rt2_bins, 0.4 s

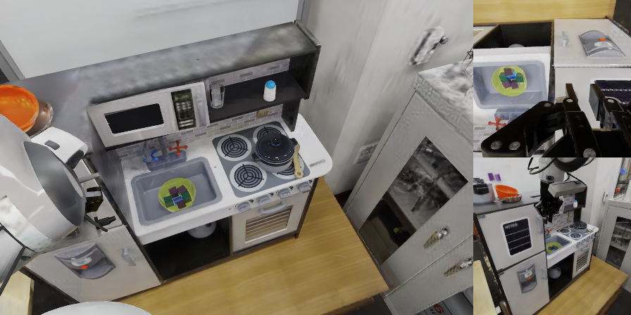R 611 166 303, 22 -2 -98, 8 100 -1, 20. Camera 224 -4 867, 57 -23 -79, -38 -92 -1

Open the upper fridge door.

0 165 126 120 129 128 128 112
